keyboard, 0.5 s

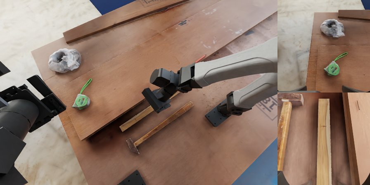R 87 590 170, -47 82 -32, -56 1 83, 50. L -266 337 85, -43 67 60, 81 0 58, 74. Camera 584, 0 93 38, 100 0 0

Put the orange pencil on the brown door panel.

R> d1 r100 w15 i2 j4 x1
